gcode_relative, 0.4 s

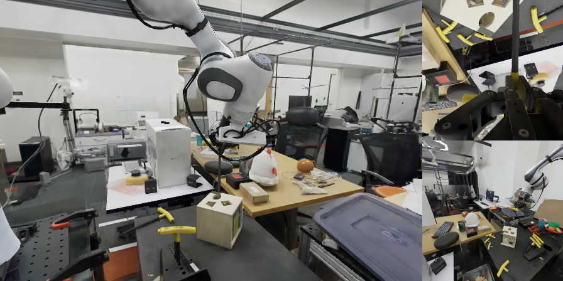R 621 16 359, 13 61 -78, -90 40 16, 11. Camera 183 -544 547, 57 80 -21, 82 -58 0

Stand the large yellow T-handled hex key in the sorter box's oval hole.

G91 G1 X6.8 Y34.4 Z-23.6 A15.2 B-9.5 C4.9 S0.2
